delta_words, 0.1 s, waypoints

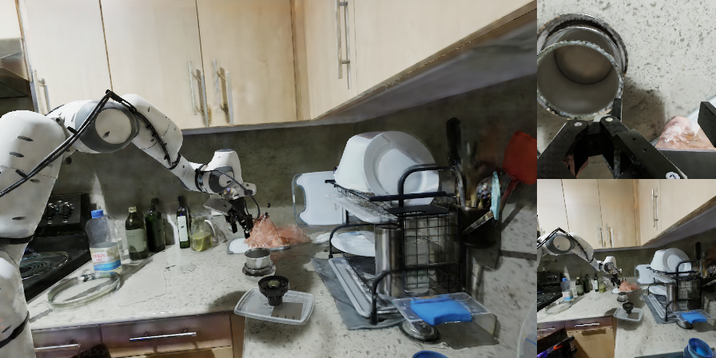R -134 328 1013, 6 97 23, -73 -12 67, 70. Camera 481, -1 11 99, 100 7 0

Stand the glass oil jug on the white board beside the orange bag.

R left 44 up 13 away 41 tipaway 6 ccw 10 tipright 3 open 17
